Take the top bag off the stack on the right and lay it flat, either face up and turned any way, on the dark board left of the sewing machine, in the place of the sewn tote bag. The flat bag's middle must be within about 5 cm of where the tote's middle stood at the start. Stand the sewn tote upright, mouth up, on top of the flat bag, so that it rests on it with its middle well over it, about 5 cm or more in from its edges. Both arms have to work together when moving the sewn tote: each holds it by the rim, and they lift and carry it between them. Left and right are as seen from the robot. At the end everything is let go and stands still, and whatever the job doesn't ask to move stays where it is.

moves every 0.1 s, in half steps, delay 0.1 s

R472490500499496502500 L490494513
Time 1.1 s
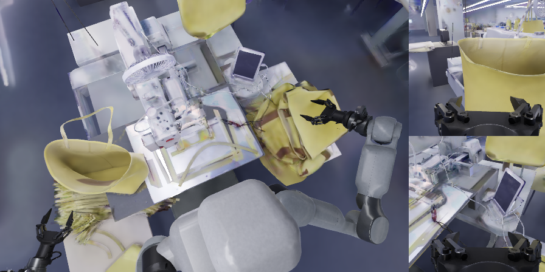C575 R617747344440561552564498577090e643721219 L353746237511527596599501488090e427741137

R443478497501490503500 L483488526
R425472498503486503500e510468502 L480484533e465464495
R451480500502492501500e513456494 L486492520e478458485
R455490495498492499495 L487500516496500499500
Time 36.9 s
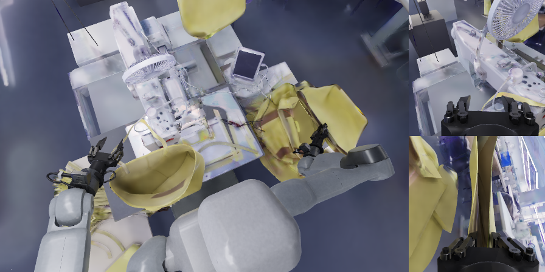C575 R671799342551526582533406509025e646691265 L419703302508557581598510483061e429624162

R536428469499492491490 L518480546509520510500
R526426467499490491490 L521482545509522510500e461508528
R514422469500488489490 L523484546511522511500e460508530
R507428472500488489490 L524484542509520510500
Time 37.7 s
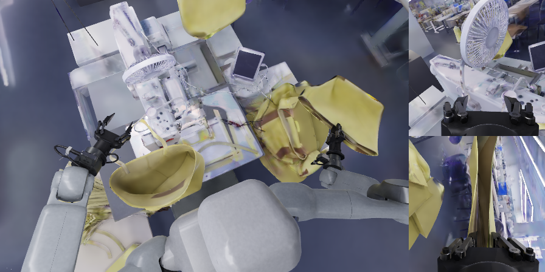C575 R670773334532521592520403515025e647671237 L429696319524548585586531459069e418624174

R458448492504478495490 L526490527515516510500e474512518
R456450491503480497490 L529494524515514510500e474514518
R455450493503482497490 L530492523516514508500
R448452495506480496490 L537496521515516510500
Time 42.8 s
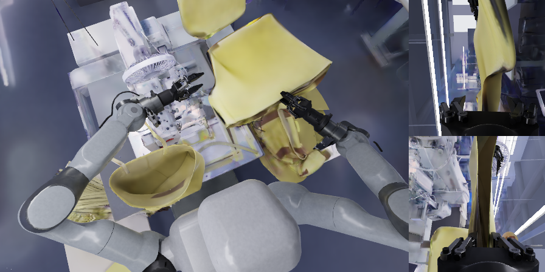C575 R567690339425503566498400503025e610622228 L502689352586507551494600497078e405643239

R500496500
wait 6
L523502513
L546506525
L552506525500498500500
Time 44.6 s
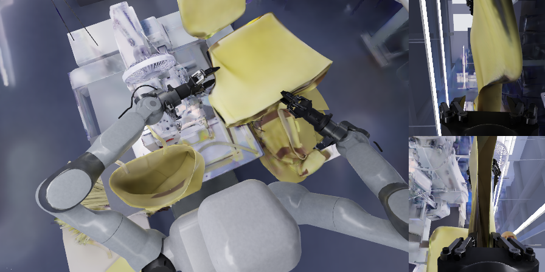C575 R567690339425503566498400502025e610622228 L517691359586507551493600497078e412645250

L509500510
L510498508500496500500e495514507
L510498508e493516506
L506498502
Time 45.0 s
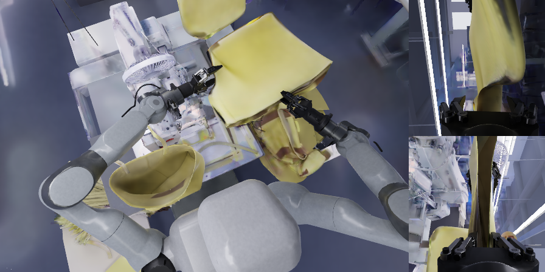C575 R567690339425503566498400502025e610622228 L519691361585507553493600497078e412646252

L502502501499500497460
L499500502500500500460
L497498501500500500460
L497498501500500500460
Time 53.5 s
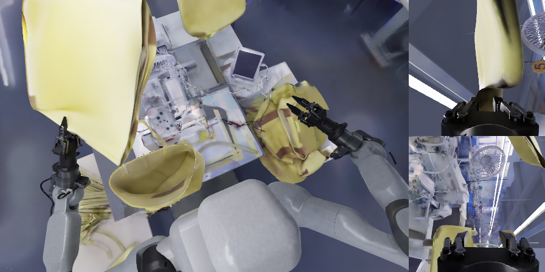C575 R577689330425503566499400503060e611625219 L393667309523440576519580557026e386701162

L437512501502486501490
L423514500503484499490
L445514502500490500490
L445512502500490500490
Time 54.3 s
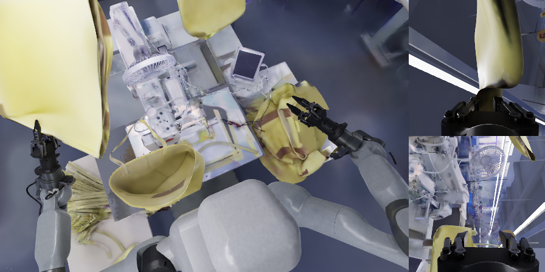C575 R577689330425503566499400503060e611625219 L369671308511437577508578562026e384698166

L437518497503486499490
L427524495502484501490
L447520498500488500490
L451526494503488499490
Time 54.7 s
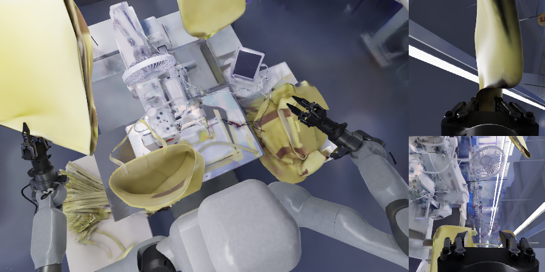C575 R577689330425503566499400503060e611625219 L356674307504435576503576565026e383695169

L446534489504484500490
L434544487500482500490
L454532491500488500490
L460536486492492499490
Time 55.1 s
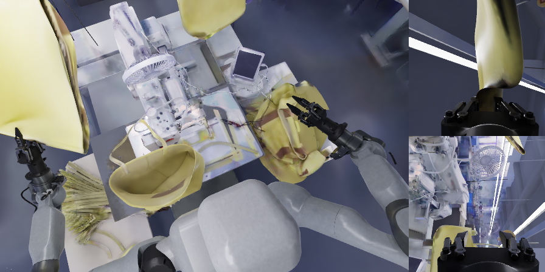C575 R577689330425503566499400503060e611625219 L346680304496433574496574567026e382694171

L461548485483494500490
L451554472481494499490
L467536480487496499490
L472536478488496497490
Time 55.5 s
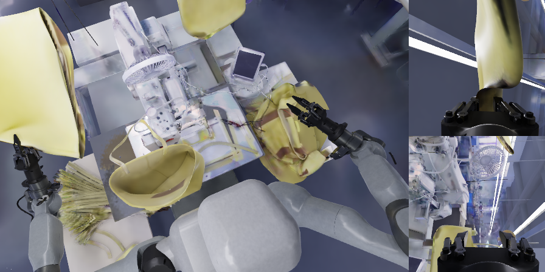C575 R577689330425503566499400503060e611625219 L338690300493442581495582557026e384697166

L477548476484496498490
L470558467484494498490
L479536477489496500490
L483538478489496500490
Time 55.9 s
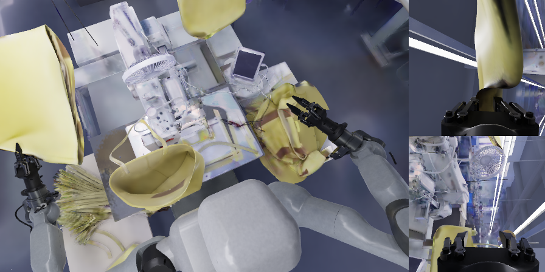C575 R577689330425503566499400503060e611625219 L334700295490452587494588548026e387702160

L485550473486496499490
L482564465484496498490
L486542475490496498490
L487542478488496497490
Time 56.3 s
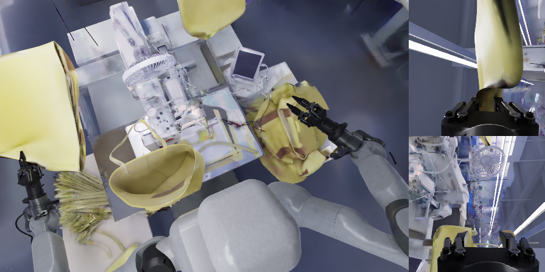C575 R577689330425503566499400503060e611625219 L331711290487461591494592539026e390705155

L487552473486496499490
L484562466484496498490
L488542476487498499490
L486540475489496500490
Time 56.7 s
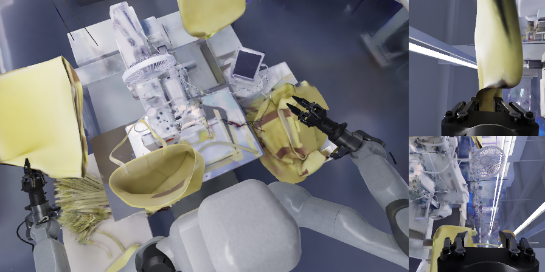C575 R577689330425503566499400503060e611625219 L328722284485471594495596529026e393707151

L485552473487496499490
L482566465484496498490
L486548475487496499490
L486546475487496499490
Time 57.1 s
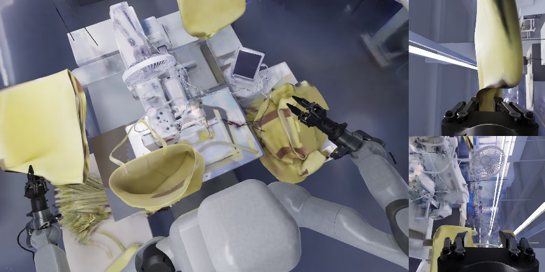C575 R577689330425503566499400503060e611625219 L325733279483480596494598520026e395707148

L485554473486496499490
L482564465484494498490
L488546476487496499490
L490548477487498499490
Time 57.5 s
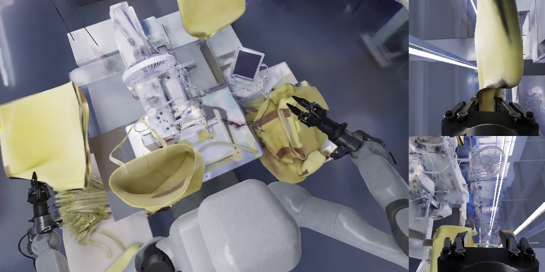C575 R577689330425503566499400503060e611625219 L323743273480489597495599510026e396707147

L490558470484496498490
L489570463482494497490
L491544475487496499490
L507544477487500499490
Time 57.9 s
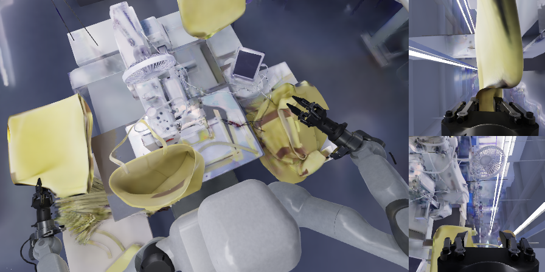C575 R577689330425503566499400503060e611625219 L321754268477500597496600499026e398707145

L518552471488502497490
L525562465486502497490
L518542477490502498490
L533532481499510497490
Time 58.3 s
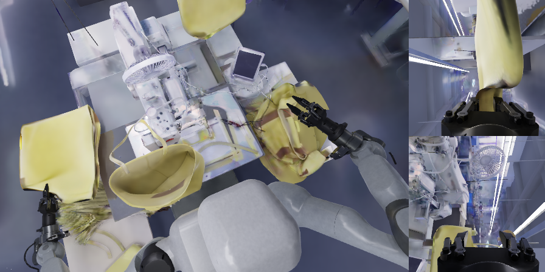C575 R577689330425503566499400503060e611625219 L324765262479508597497600491026e399706144

L552532482503518497490
L557544475501518496490
L537528482501512498490
L542522486501512496490e486486514
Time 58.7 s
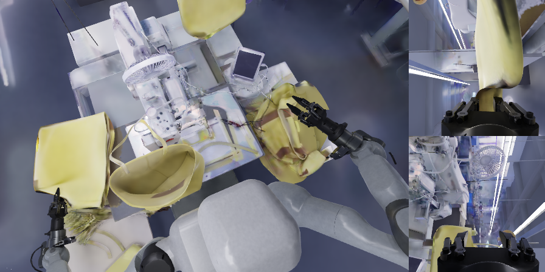C575 R577689330425503566499400503060e611625219 L335771258491507599498600493026e398706144

L556520488505516498490e486484514
L569532482501518498490
L547524484501510498490
L546516488503510497490
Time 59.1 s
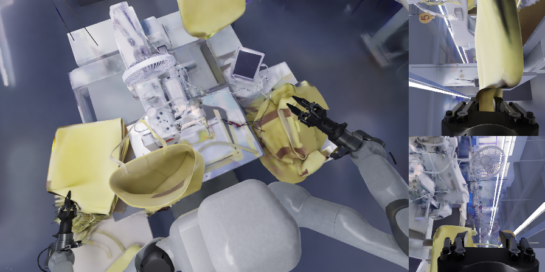C575 R577689330425503566499400503060e611625219 L346775255501504600498600496025e396704146

L561520487503516497490e485492516
L569526484501518496490e484494519
L547522489501512498490
L532532491501508498490
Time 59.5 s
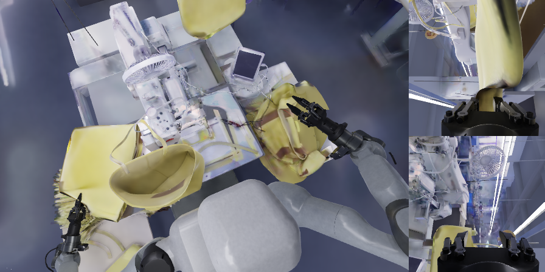C575 R577689330425503566499400503060e611625219 L358779252511502599500600498025e395705148

L526538495503506499490
L524542494500506500490
L515528495
L503520499e517534490
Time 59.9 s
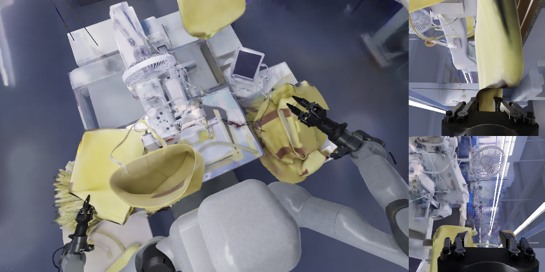C575 R577689330425503566499400503060e611625219 L362786251516501599500600499025e395710150

L499520502e518538488
L497522501
L499516502
L499514502
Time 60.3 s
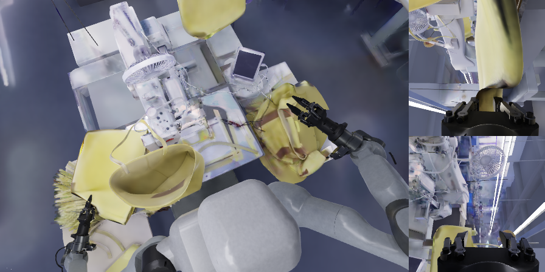C575 R577689330425503566499400503060e611625219 L363789251516501599500600499025e397715148

L500514500
L500514500
L500514500
L499508502
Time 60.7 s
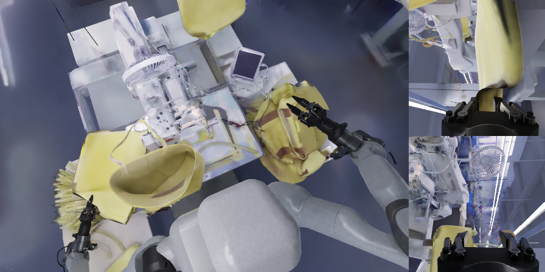C575 R577689330425503566499400503060e611625219 L363792251516501599500600499025e398718148

L499504502
hold
hold
hold
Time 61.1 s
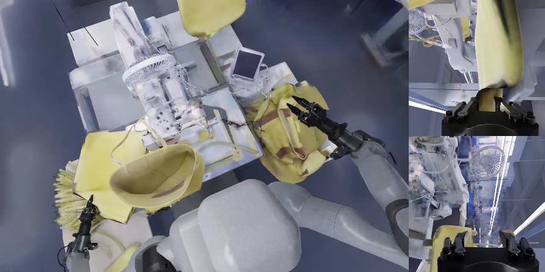C575 R577689330425503566499400503060e611625219 L362792251515501599500600499025e398719148

hold
L500502500500500500532
L500502500500500500532
L501502498500500500528
L501502498498500499510
hold
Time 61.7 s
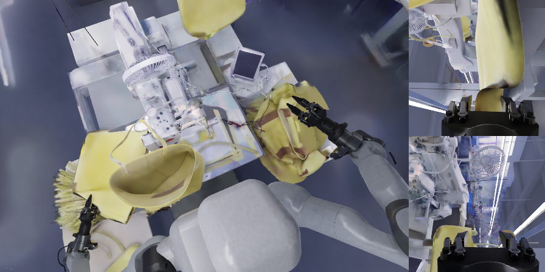C575 R577689330425503566499400503060e611625219 L362793251515501599500600499056e398719148

hold
hold
hold
hold
hold
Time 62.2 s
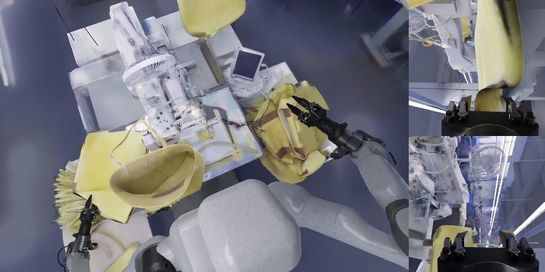C575 R577689330425503566499400503060e611625219 L362792251515501599501600499056e398719148

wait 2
L497500471
L491500441
L490508444
L488506444
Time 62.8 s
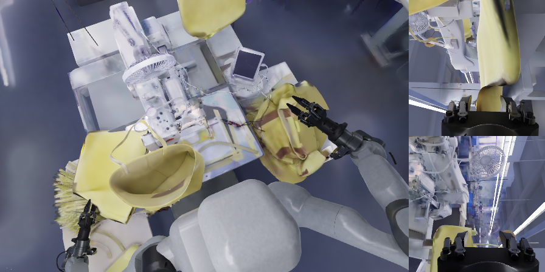C575 R577689330425503566499400503060e611625219 L361792243515501599501600499056e399718147

L490502434
L490508444
L478492470492492499500e501470486
L464472482485484494500e493430484
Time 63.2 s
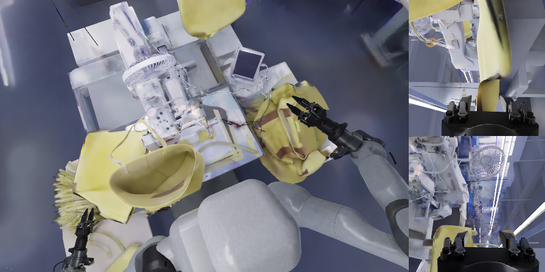C575 R577689330425503566499400503060e611625219 L358792233513503599501600497056e399712146

L458452507481480493500
L461448528478478489500
L466442538478476489500
L463438535480476490500
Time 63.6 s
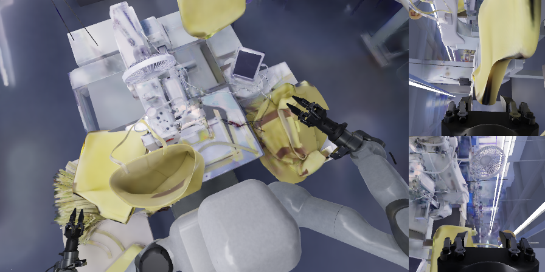C575 R577689330425503566499400503060e611625219 L347783237495519598510598481056e401697141

L459432538482476491500
L458432541480476492500
L466436542480476492500e551496458
L471438547480476492500e544514464
